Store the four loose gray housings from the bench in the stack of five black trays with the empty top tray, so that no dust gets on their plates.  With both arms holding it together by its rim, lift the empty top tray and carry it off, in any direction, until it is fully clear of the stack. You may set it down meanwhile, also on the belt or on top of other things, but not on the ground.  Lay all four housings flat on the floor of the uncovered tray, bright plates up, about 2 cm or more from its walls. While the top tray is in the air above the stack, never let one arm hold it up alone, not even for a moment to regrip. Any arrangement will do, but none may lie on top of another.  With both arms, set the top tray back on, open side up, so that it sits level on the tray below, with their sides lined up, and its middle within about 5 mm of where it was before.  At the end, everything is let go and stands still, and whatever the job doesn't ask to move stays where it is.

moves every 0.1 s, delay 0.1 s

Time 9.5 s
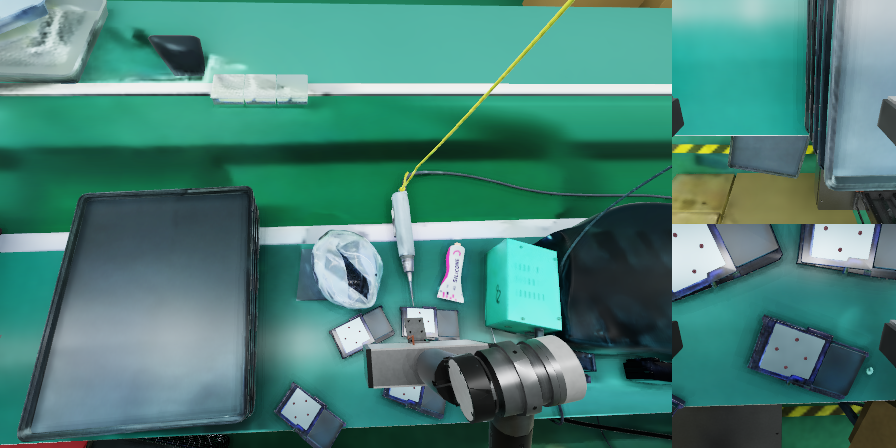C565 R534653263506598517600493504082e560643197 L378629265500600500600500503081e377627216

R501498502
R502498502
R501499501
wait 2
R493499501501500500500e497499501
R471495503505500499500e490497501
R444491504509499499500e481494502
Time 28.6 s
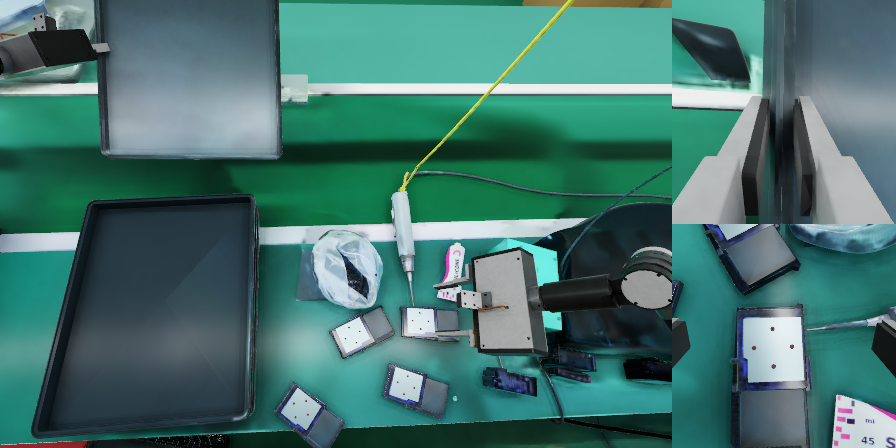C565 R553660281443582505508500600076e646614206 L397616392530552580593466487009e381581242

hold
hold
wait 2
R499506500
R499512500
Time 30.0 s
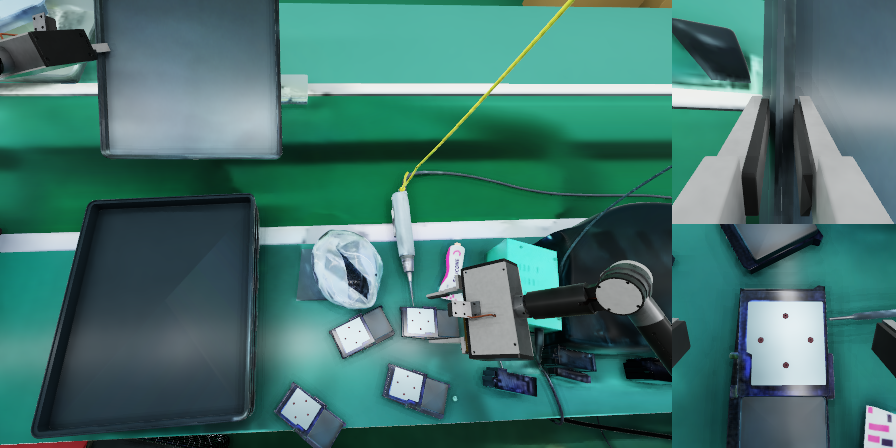C565 R552672280442581503506501600076e644619204 L397616392530552580593466487009e381581242

R499514499
R499512500
R499511500
R499513500
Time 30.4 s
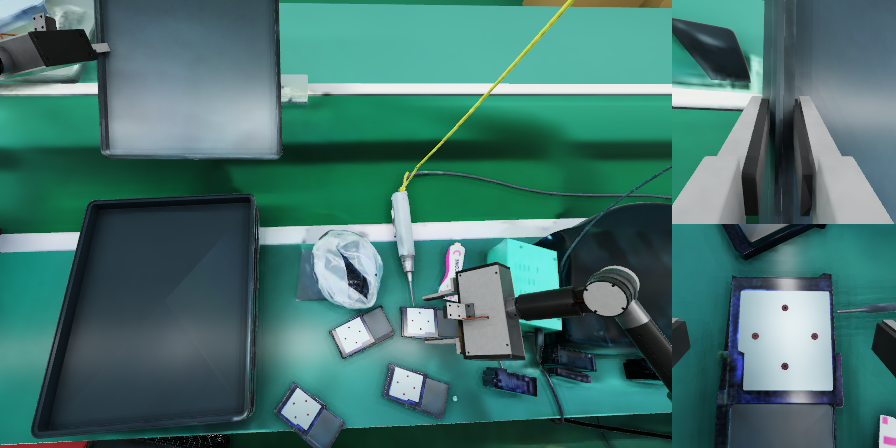C565 R551677280442581503505500600076e642621203 L397616392530552580593466487009e381581242

R500514499
R500514499
R500510499
R500507499
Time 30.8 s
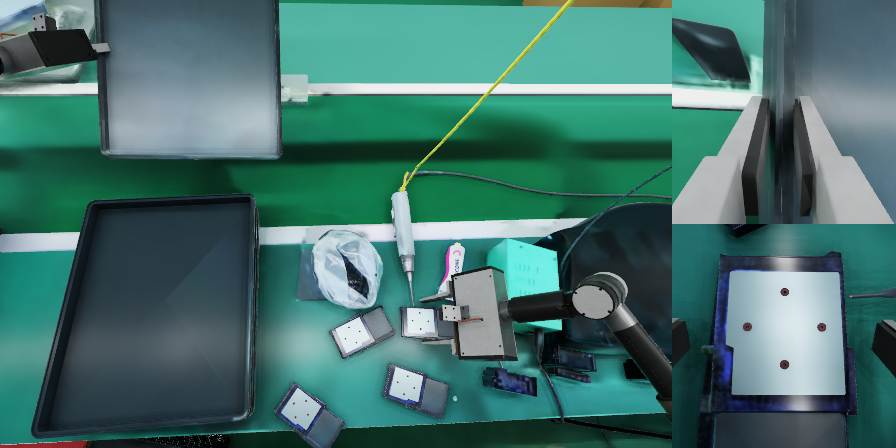C565 R551683280442581503505500600076e641622202 L397616392530552580593466487009e381581242

R500505500
R499502500500499499460
R500500500500499499460
R500500500500500500460
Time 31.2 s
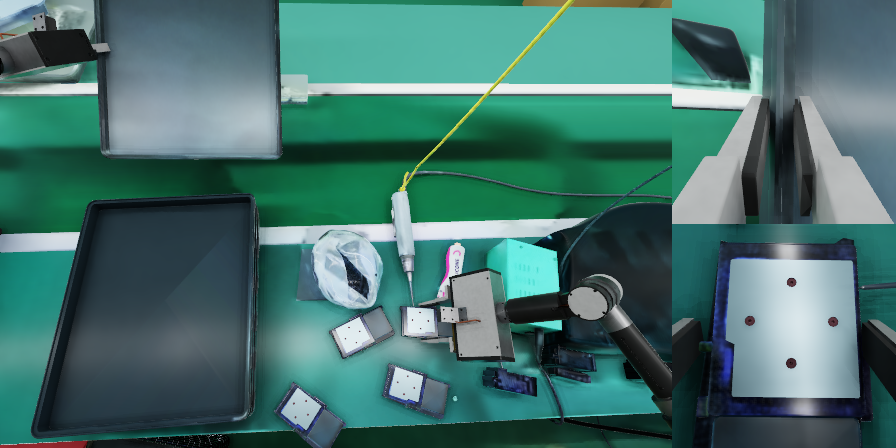C565 R551684280443582502505501600064e641623202 L397616392530552580593466487009e381581242

R500500500500500500460
R500500500500500500460
R500498495
R501497489
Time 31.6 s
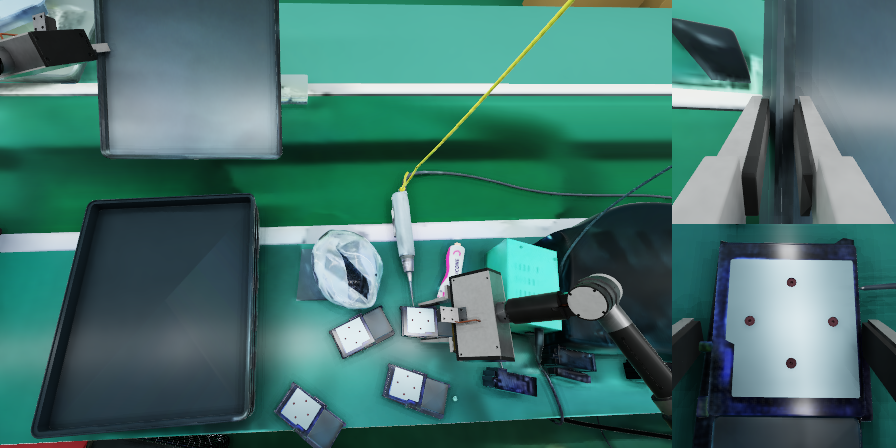C565 R551684280443582502504500600064e642623202 L397616392530552580593466487009e381581242

R501492493
R501488499
R501486501
R500486501
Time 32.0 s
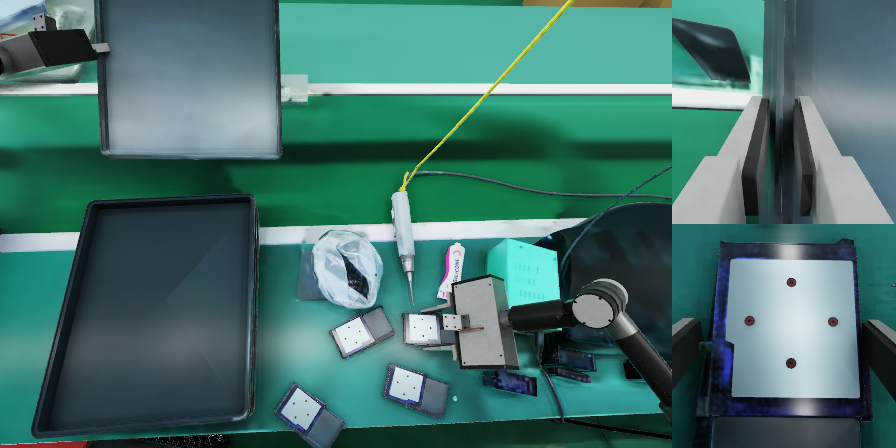C565 R552682276443582501504501600064e643622201 L397616392530552580593466487009e381581242

R499486501
R500485501
R500485501
R500487501
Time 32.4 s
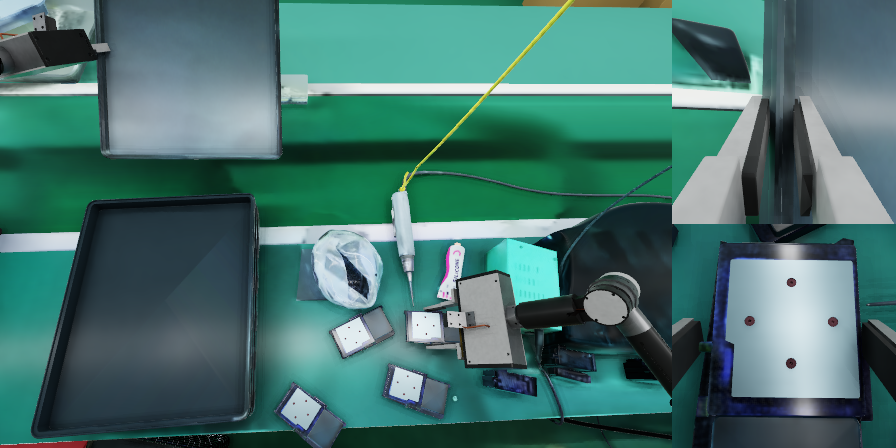C565 R552676276443582501504501600064e644620202 L397616392530552580593466487009e381581242

R500487501
R500486500
R500485500
R500485501
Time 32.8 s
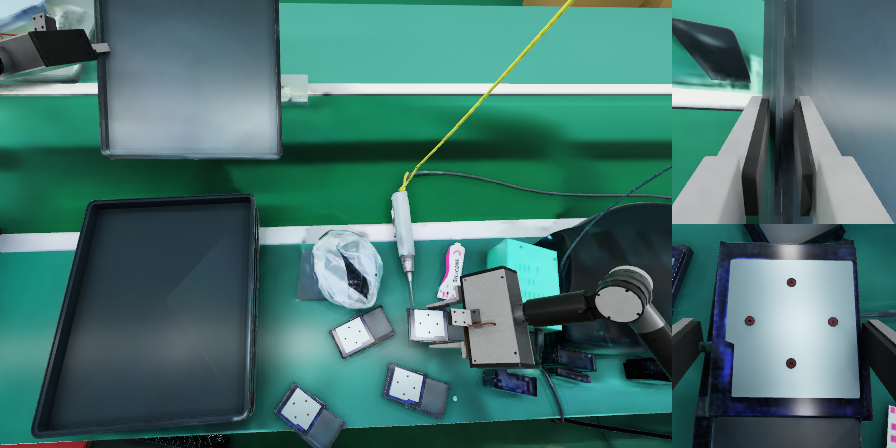C565 R552670276443582501504501600064e645619203 L397616392530552580593466487009e381581242

R500486501
R500489501
R500489501
R500487501e498501501
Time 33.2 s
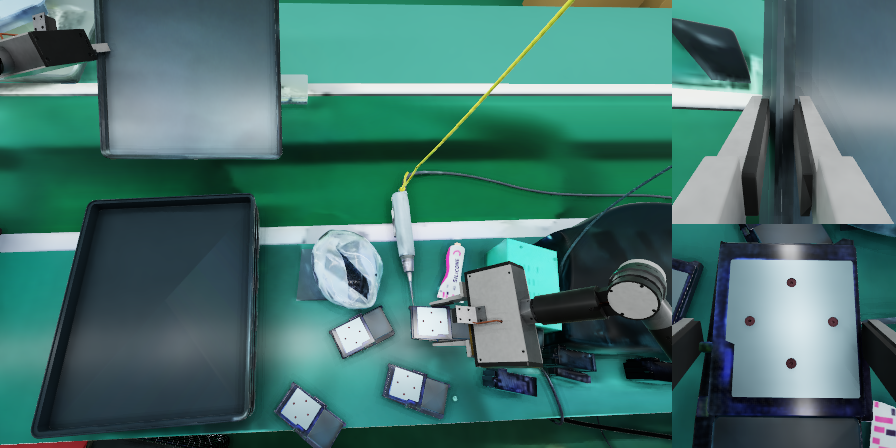C565 R552665276443582501504501600064e645617204 L397616392530552580593466487009e381581242

R500485501e498502501
R500485500
R500486500
R500490500
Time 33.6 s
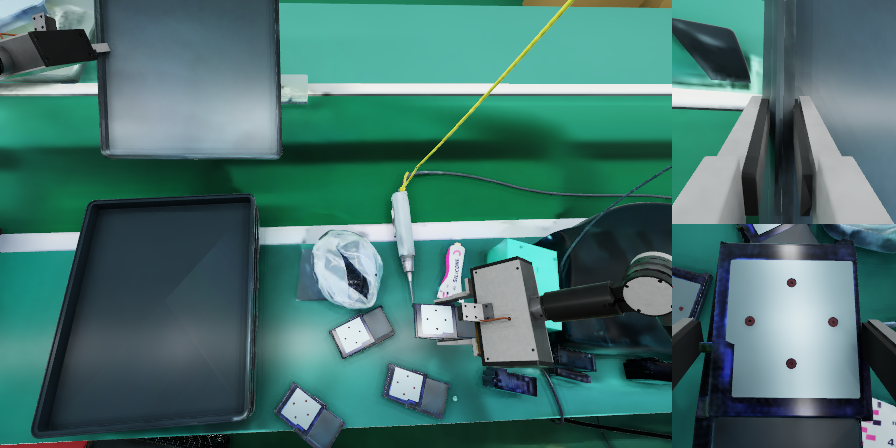C565 R552660276443582501504501600064e645617205 L397616392530552580593466487009e381581242

R500495501
hold
hold
hold
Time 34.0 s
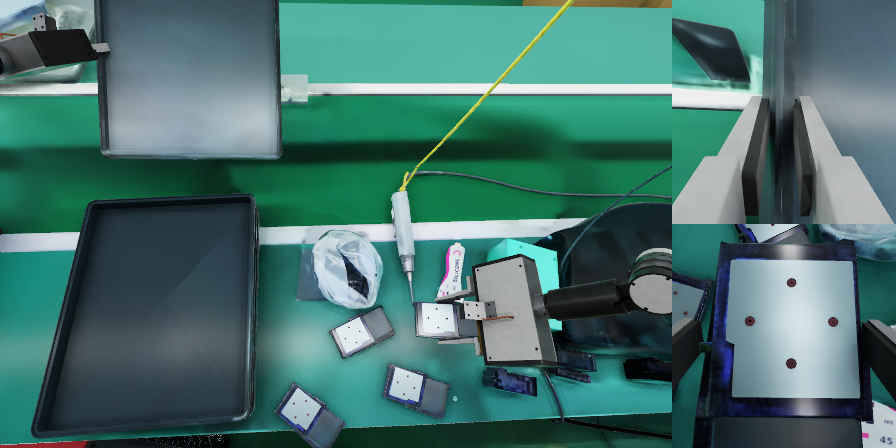C565 R552658277443582502504501600064e644617206 L397616392530552580593466487009e381581242

hold
R496500501e497502501
R484501504e489505508
R467502508499501500490e477509517
R449502510499502500490e464512525
R436500511e452513529
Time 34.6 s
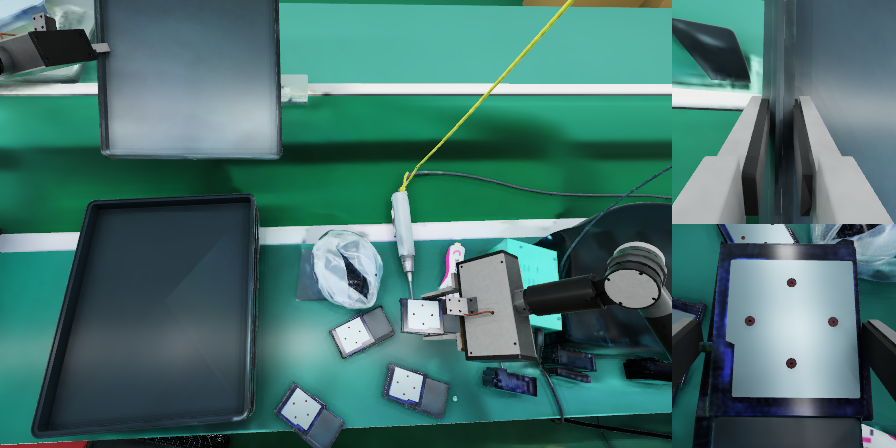C565 R543659279444583502506502600064e637619210 L397616392530552580593466487009e381581242

R423498509499501499490e441513532
R410493506499502499490e430511533
R401488501500502500490e422509529
R396483494500502501490e417505524
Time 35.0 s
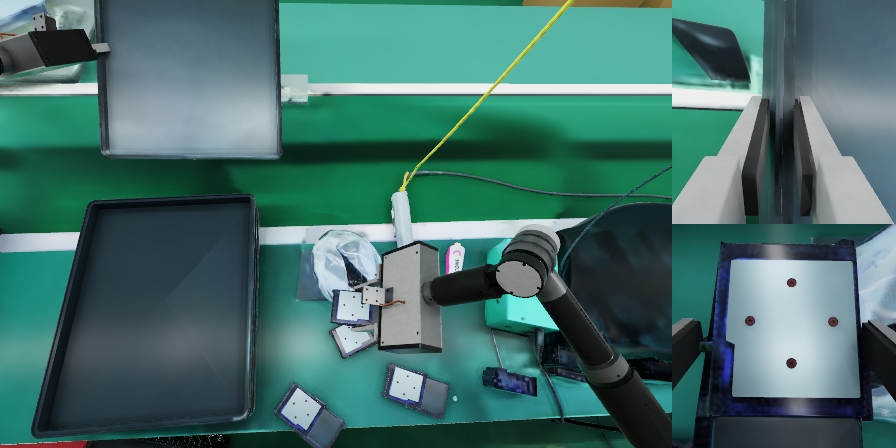C565 R509657282446584503510503599064e611624222 L397616392530552580593466487009e381581242

R397479487500503501490e416500517
R396474479501503501490e413496511
R400471472501502501490e416492504
R407470467501502501490e421489498
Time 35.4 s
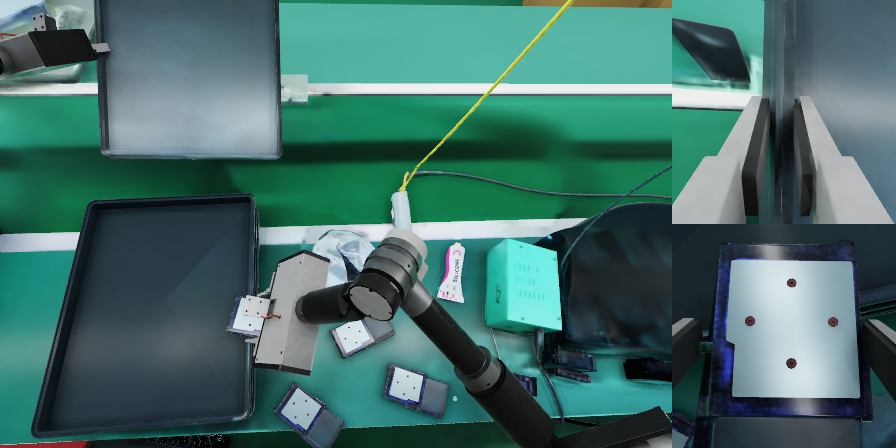C565 R461647273446584507516502599064e573623226 L397616392530552580593466487009e381581242

R417469465501503502490e429488493
R430471465501502502490e439488489
R444475467501501501490e450488489
R459481474e464490490
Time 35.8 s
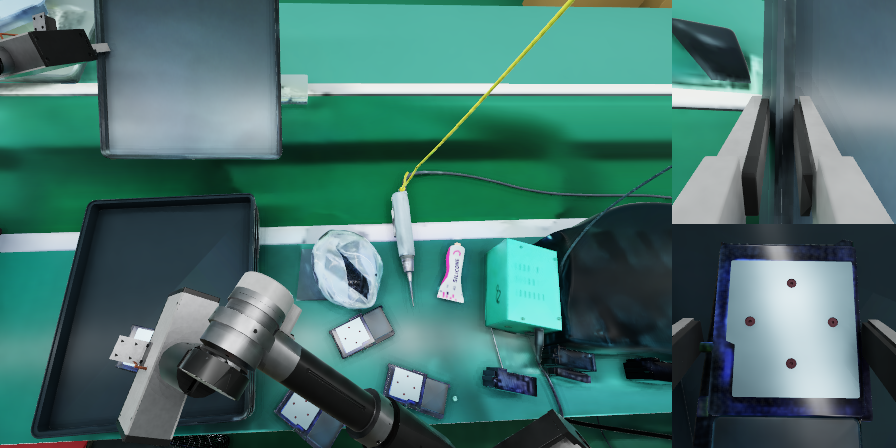C565 R432635258445583511521501598064e548619223 L397616392530552580593466487009e381581242

R476488484500500501490e480494494
R491495493e494499497
hold
hold
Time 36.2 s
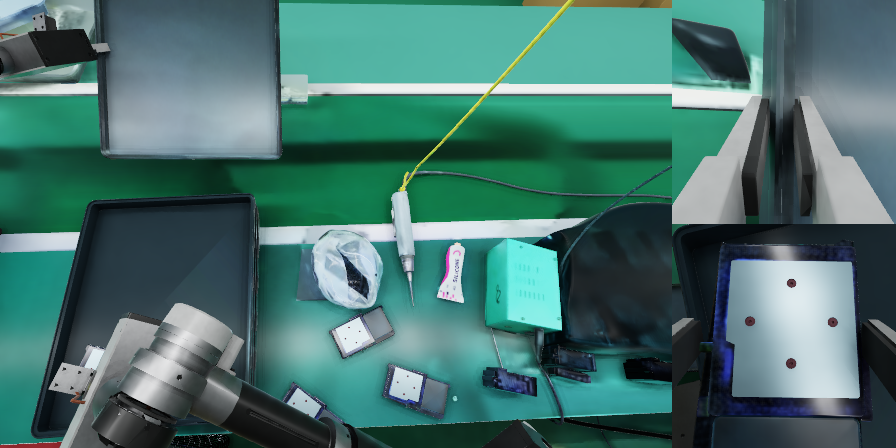C565 R426632254444582511521501598064e540617221 L397616392530552580593466487009e381581242

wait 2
R498505501
R496511501
R496514500
R496514501
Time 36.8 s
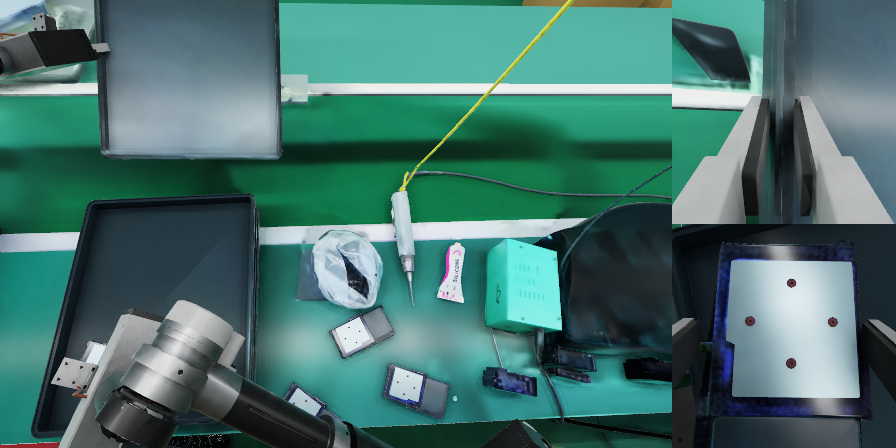C565 R426634255444582512522501598064e540617221 L397616392530552580593466487009e381581242

R495513501
R496513500
R497510500
R497510500
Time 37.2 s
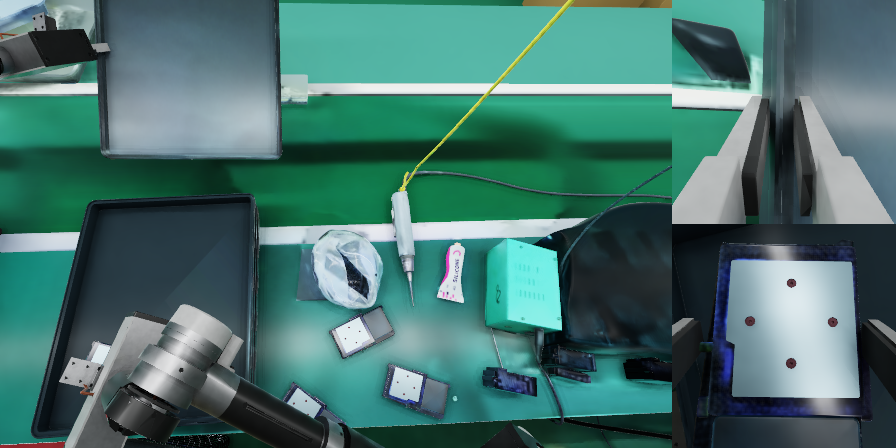C565 R424640256444582512522501598064e540619219 L397616392530552580593466487009e381581242

R496512501
R495513500
R495514500
R496514500e503501501
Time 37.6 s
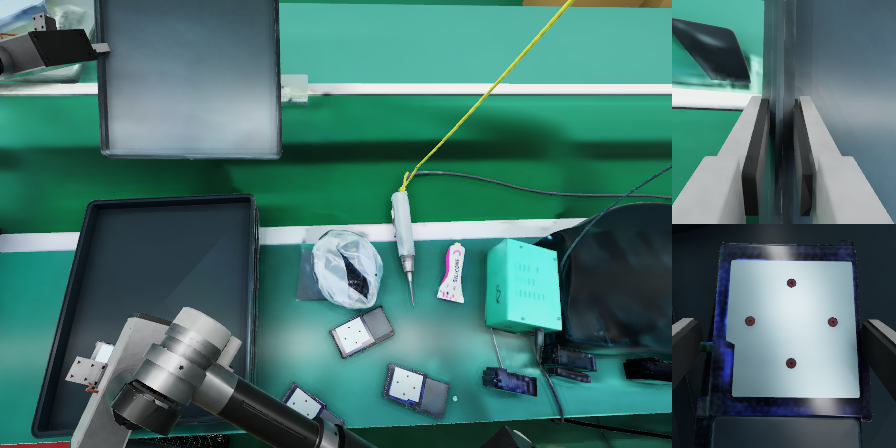C565 R422644256444582512522501598064e540620218 L397616392530552580593466487009e381581242

R496513500e503500502
R497510501
R497510501
R496512501
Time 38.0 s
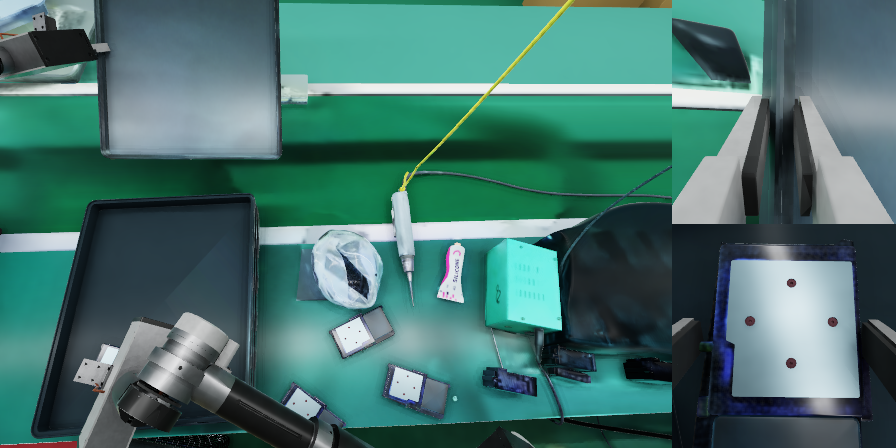C565 R420650256444582512522501598064e540621217 L397616392530552580593466487009e381581242

R496514500
R495513500
R495513501
R496513501
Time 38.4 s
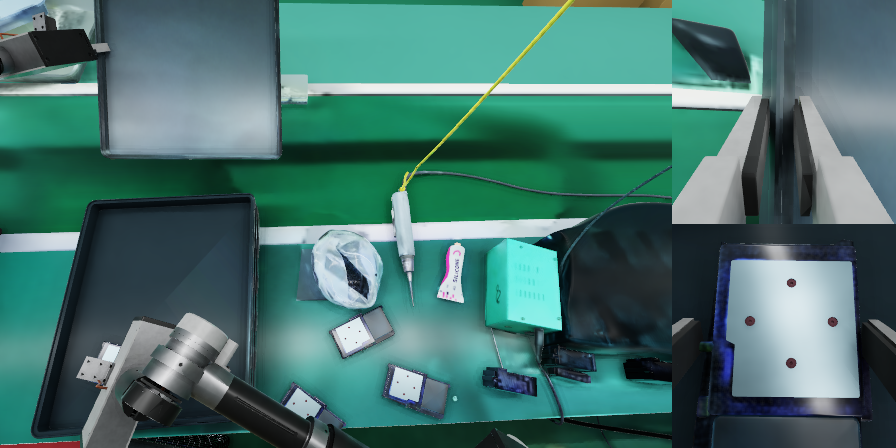C565 R418655257444582512522501598064e539621216 L397616392530552580593466487009e381581242

R497510500
R500509500501500500490
R502511502e506501503
R502509501e505499504
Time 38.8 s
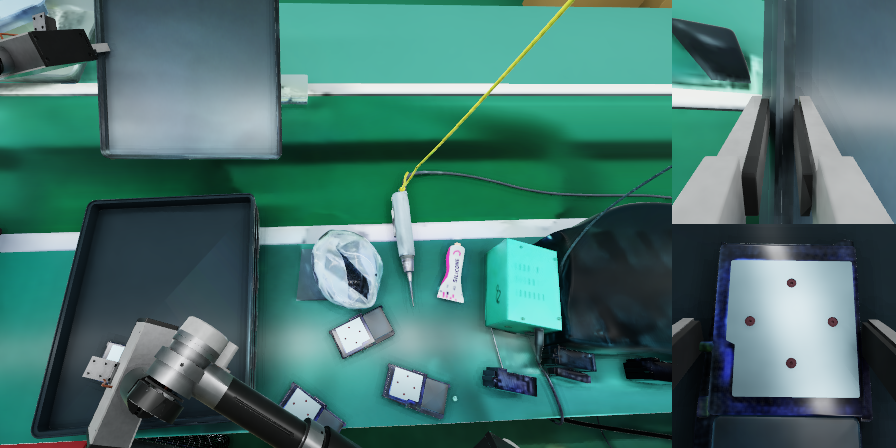C565 R417660257444582513522500598064e539622215 L397616392530552580593466487009e381581242

R501506501
R500503500500501500514
R500501500500500500507
hold
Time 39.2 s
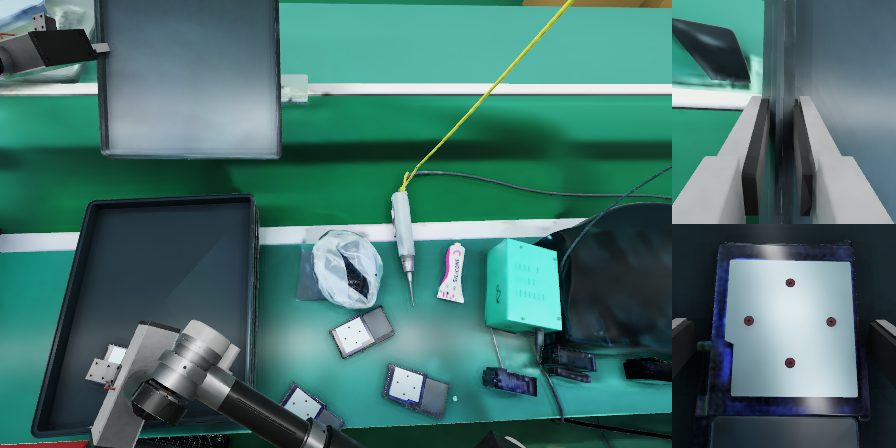C565 R417661257444582513522500598072e540622215 L397616392530552580593466487009e381581242

hold
hold
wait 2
R499494499
R498488498
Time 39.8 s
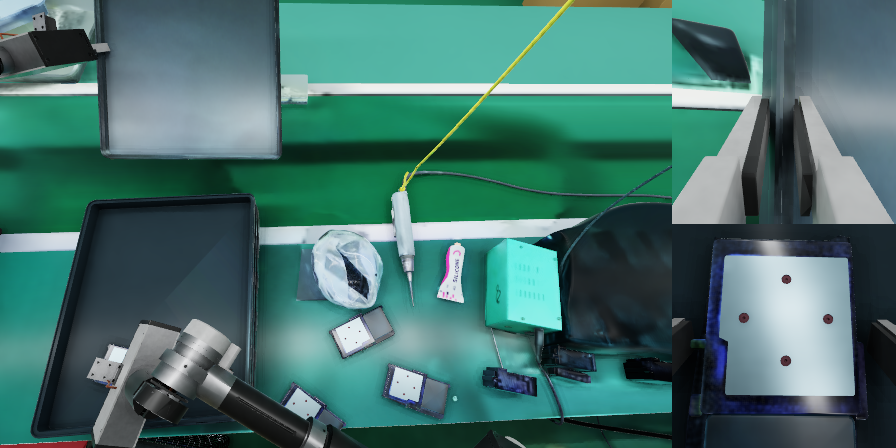C565 R417662257444582513522500598071e540622216 L397616392530552580593466487009e381581242

R497486499
R502486500
R506487501
R504491501
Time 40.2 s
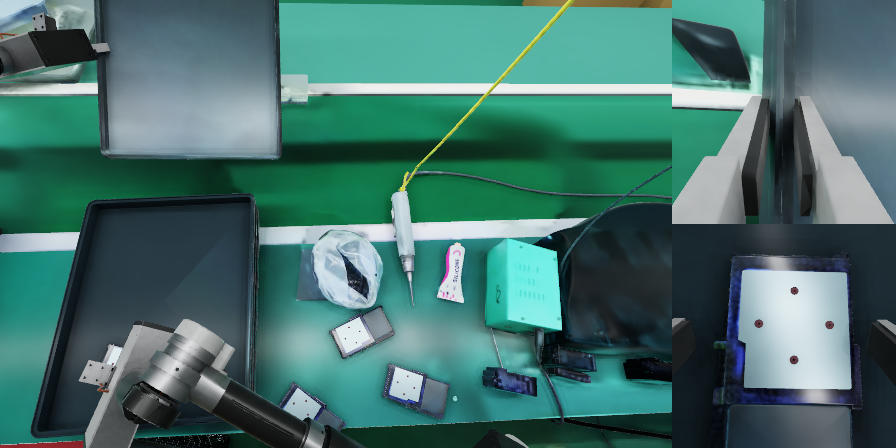C565 R418657256444582513521500598071e539621217 L397616392530552580593466487009e381581242

R503491500500501500506
R504488499499501500506
R504487499
R503490500
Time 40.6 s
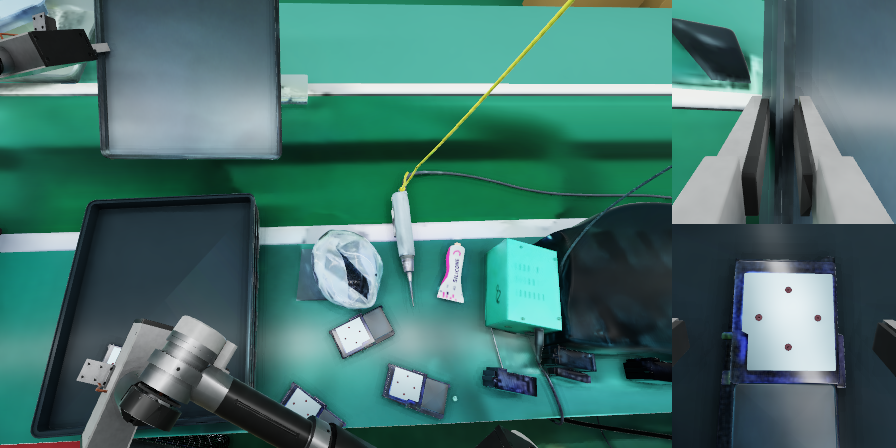C565 R420653256445582512522500597076e540620218 L397616392530552580593466487009e381581242

R501495500
hold
hold
hold
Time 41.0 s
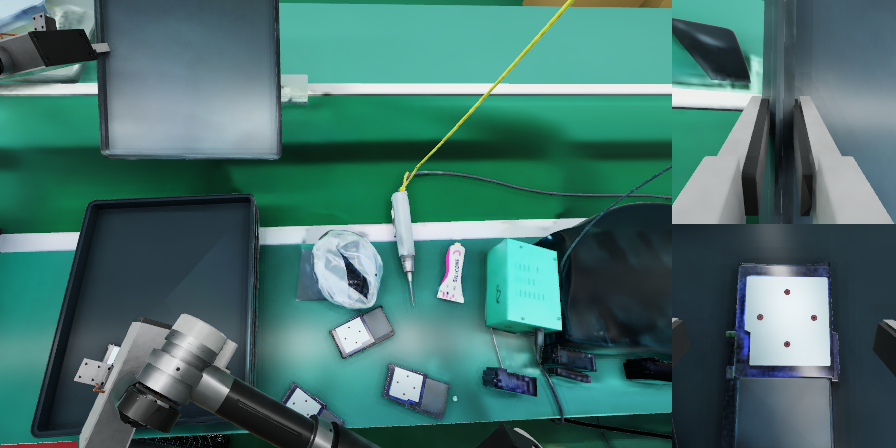C565 R420651256445582512522500597076e541620218 L397616392530552580593466487009e381581242

R503499500500499501500e503503499
R512497499499498502500e508510494
R524495499497498503500e513519488
R539494501496498505500e518527481
R555496506496499506500e524533474
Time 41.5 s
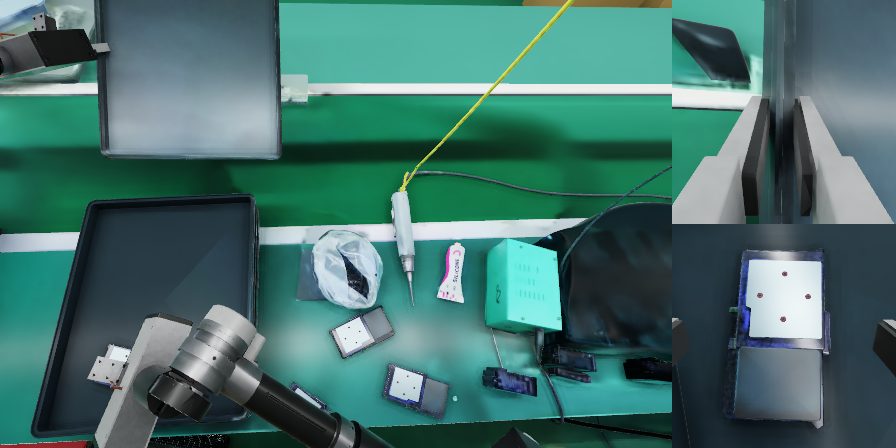C565 R430647256440580507518505598076e547627214 L397616392530552580593466487009e381581242

R573501510496500505500e529537467
R590508511498501504500e533537462
R608518510499504502500e537538454
R620526502500505499500e539534449
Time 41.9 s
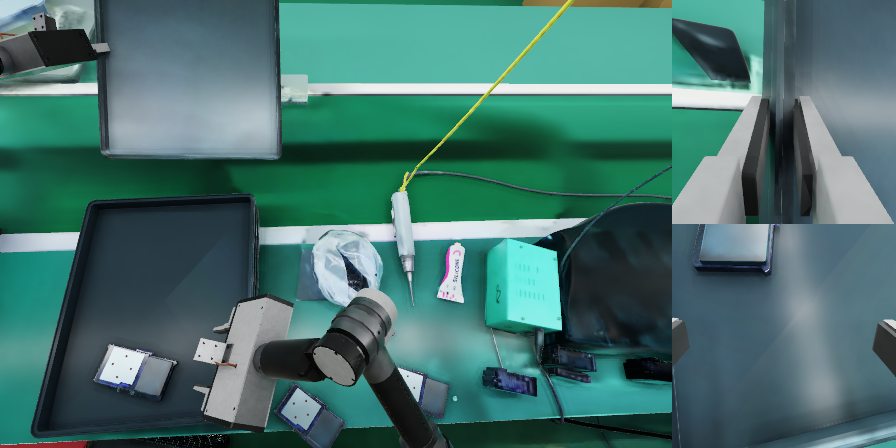C565 R461649261436577505518508598076e558640201 L397616392530552580593466487009e381581242

R627531493501506496500e540530447
R630533483501507493500e540524446
R621530473500506491500e536517449
R609525467500505489500e533512454
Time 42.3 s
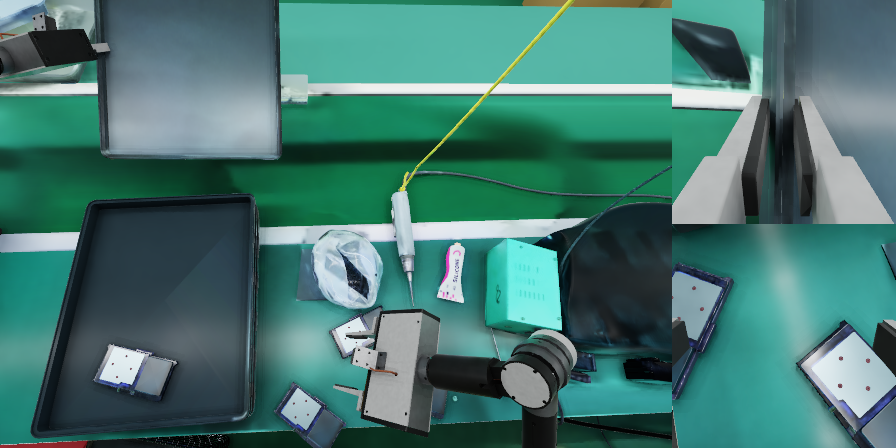C565 R515661259442581511525505597076e575652181 L397616392530552580593466487009e381581242

R590518467500504490500e528507461
R567512473499503492500e521504471
R537506483499502495500e512502483
R514502493e505501493
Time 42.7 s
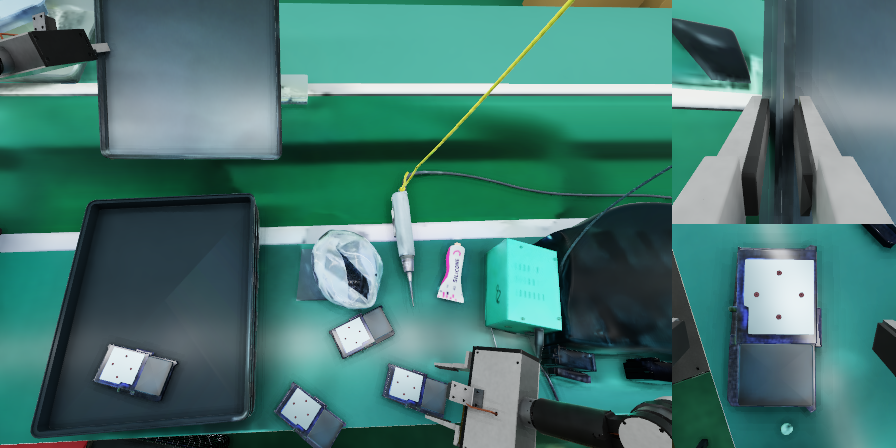C565 R552668247456589513531501595076e586655167 L397616392530552580593466487009e381581242

R503501498
hold
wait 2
R498506500
R497512500
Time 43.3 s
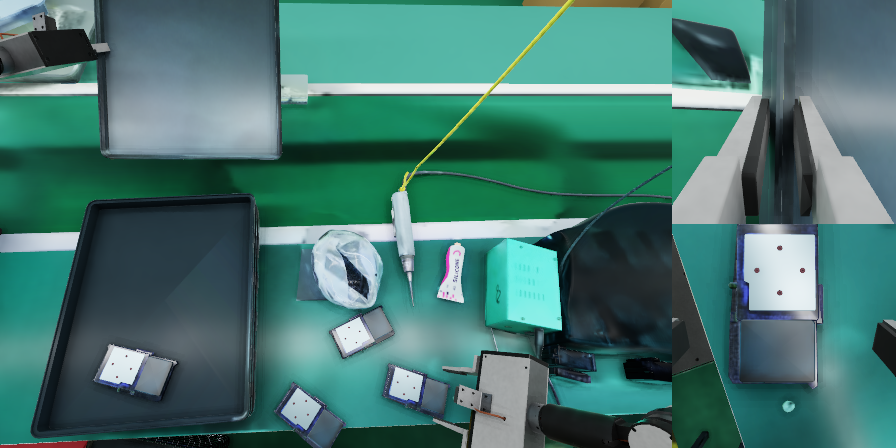C565 R552668247456589514531500595076e587655165 L397616392530552580593466487009e381581242

R497514498
R498514498
R498513498500499500500
R497513498
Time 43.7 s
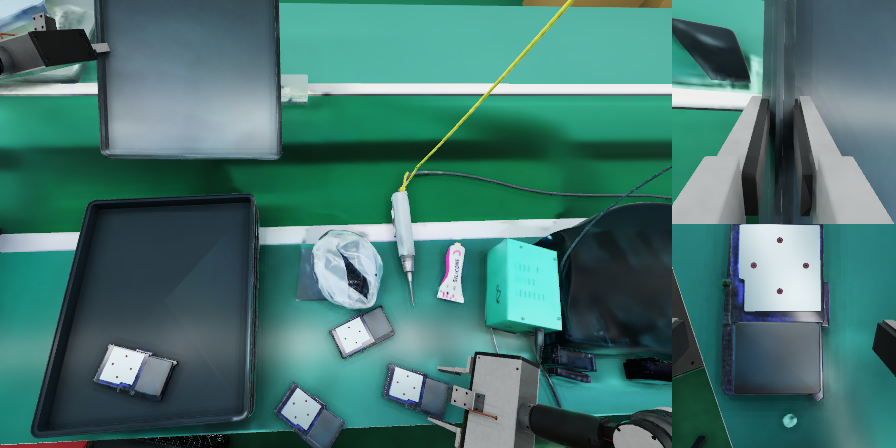C565 R551673247455588514531500595076e587655161 L397616392530552580593466487009e381581242

R498514499
R500515499
R501514499
R501514499
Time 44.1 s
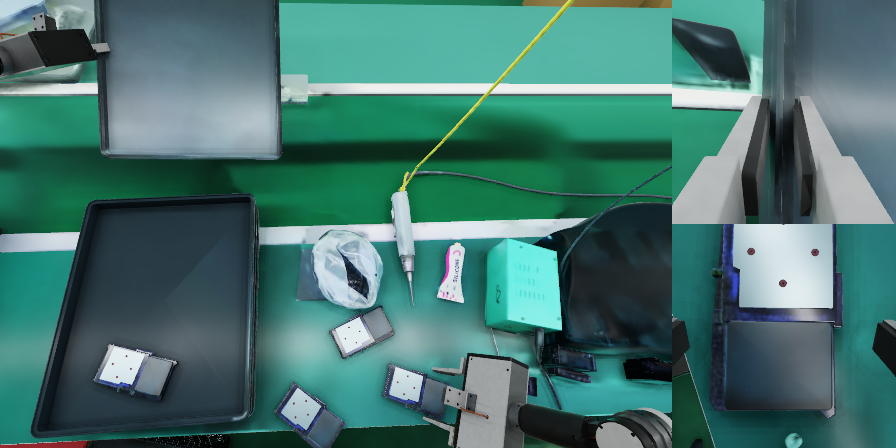C565 R550680247455588514530500595076e587656158 L397616392530552580593466487009e381581242

R500511499
R500506499e505500498
R500505500e506500499
R501503500500499499460
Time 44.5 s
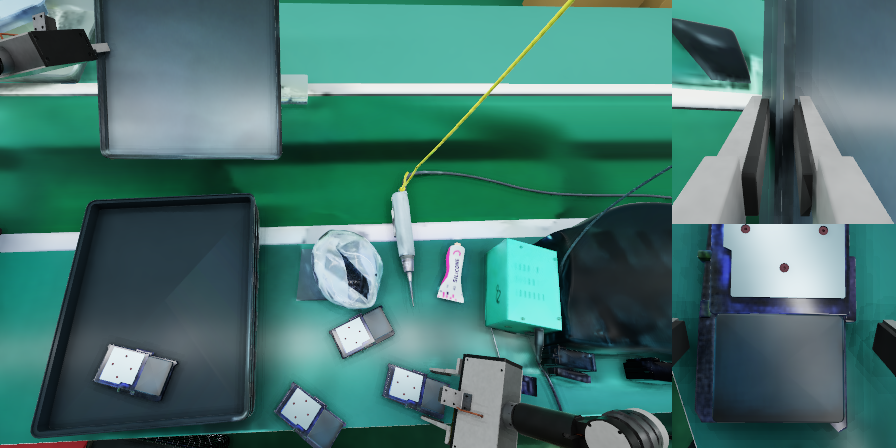C565 R551684247456588514530500595076e588656156 L397616392530552580593466487009e381581242

R500501500500499500460
R500500500500500500460
R500500500500500500460
R500500500500500500460
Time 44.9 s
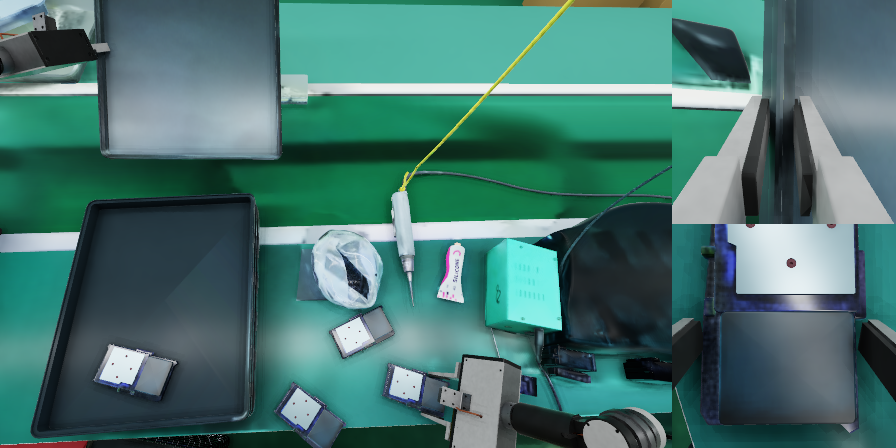C565 R550684247455588514530500596064e589656156 L397616392530552580593466487009e381581242

R500494500
R500488500
R500486501
R500485502
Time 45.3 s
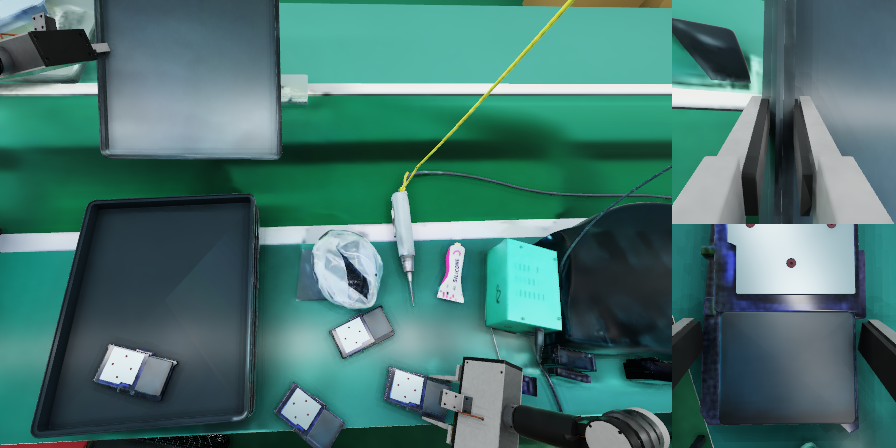C565 R550682245456589512529501596064e589656157 L397616392530552580593466487009e381581242

R500486501
R500486501
R500486501
R500486501
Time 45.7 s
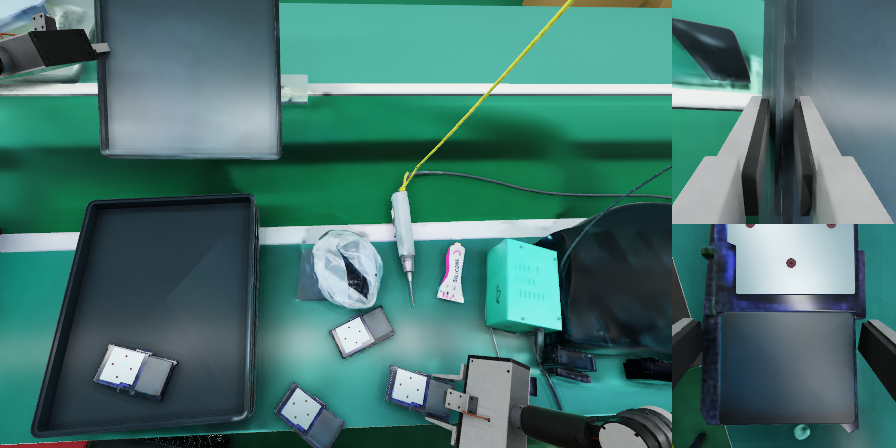C565 R550676246456589512529501596064e589655160 L397616392530552580593466487009e381581242

R500491501
R500491501
R500488501
R500486501
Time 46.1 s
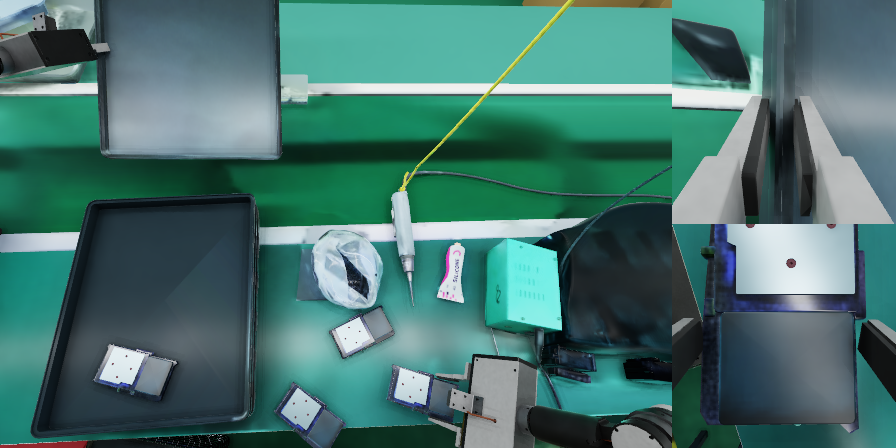C565 R551671246456589512529501596064e588655163 L397616392530552580593466487009e381581242

R500486501
R500491501
R500497501e506500501
Re506500499
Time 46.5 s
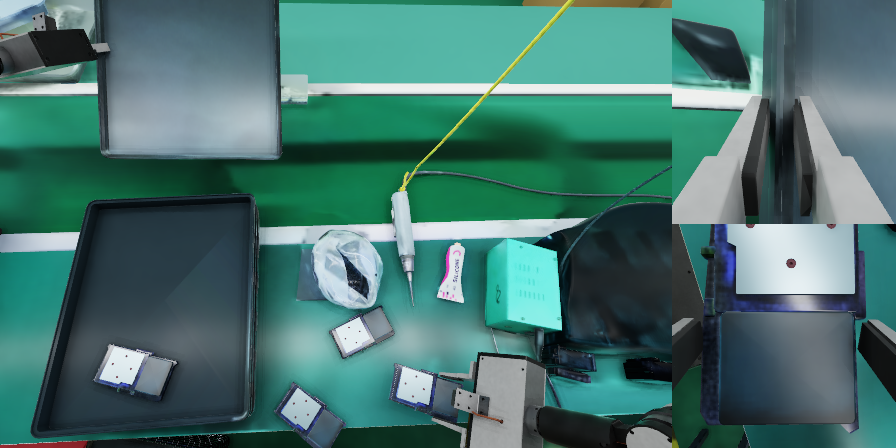C565 R551667246456589513529501596064e588655166 L397616392530552580593466487009e381581242

hold
hold
hold
R494499504500501502490e498500502
R476497515500500504490e490499513
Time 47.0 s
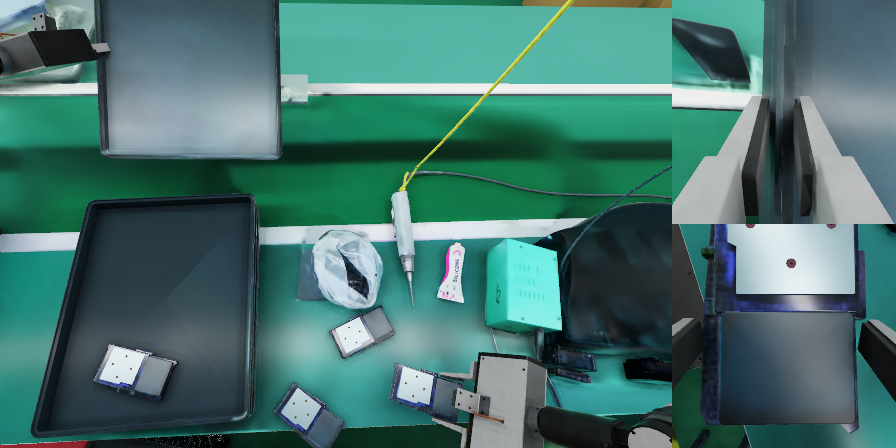C565 R550667247455588514530501595064e587654169 L397616392530552580593466487009e381581242

R452493527499499506490e480496528
R429488536498498509490e471492541
R410482540497496509490e464487550
R396475540497495507490e459479558
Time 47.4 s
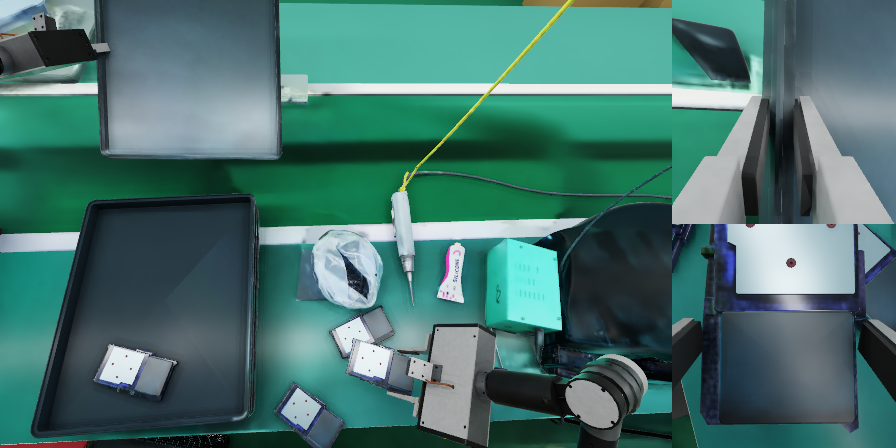C565 R521663260445583509528508596064e577650182 L397616392530552580593466487009e381581242

R387470535498495505490e456472559
R387471525498495501490e455465556
R390471517500494498490e455459554
R400474511502495495490e457455548
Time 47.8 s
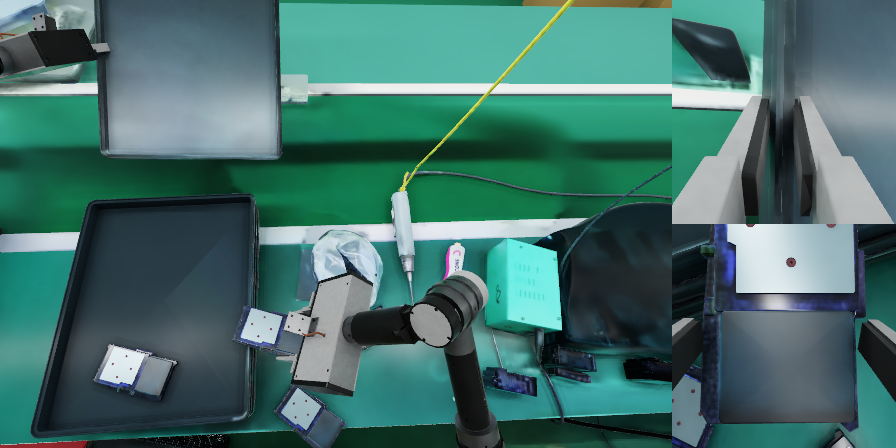C565 R479652270442582503522512597064e560640202 L397616392530552580593466487009e381581242

R416480507503498492490e460454540
R434487506504500491490e466458531
R449492504505500492490e472463522
R466494505504501494490e480472515
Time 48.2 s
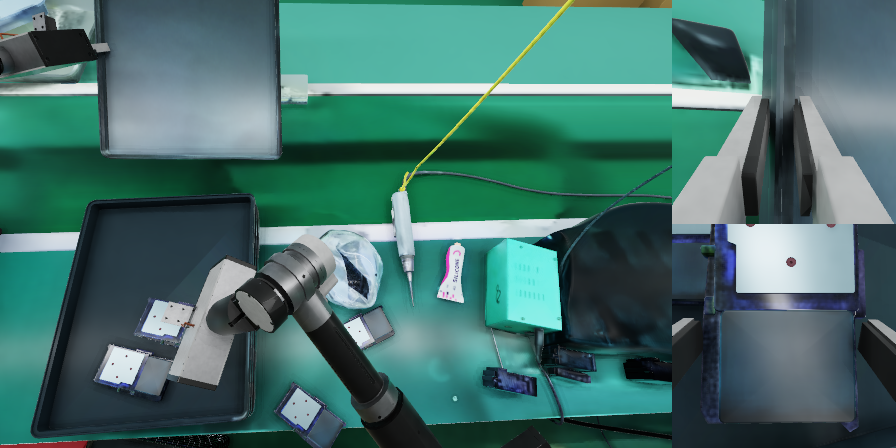C565 R443645272452587507521504598064e544622218 L397616392530552580593466487009e381581242

R482497503503501496490e489484508
R494498501e496494503
hold
hold
